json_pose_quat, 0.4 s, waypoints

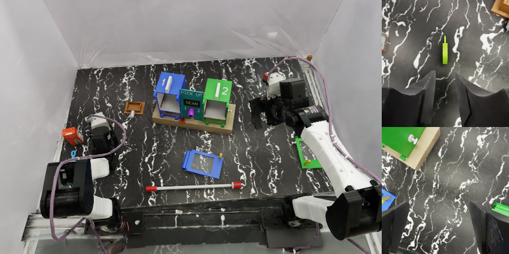R 312 -231 200, 67 23 -71, 33 -94 0, 89. L 323 366 45, 81 31 -49, 36 -93 1, 27. Camera -184 18 967, 51 1 -86, -2 -100 -3
{"right": {"position": [0.312, -0.231, 0.200], "rotation": [0.063, -0.911, -0.157, -0.376], "gripper": 0.089}, "left": {"position": [0.323, 0.366, 0.045], "rotation": [0.089, -0.849, -0.160, -0.496], "gripper": 0.027}}

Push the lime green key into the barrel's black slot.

{"left": {"position": [0.348, 0.375, 0.032], "rotation": [0.084, -0.845, -0.153, -0.505]}}
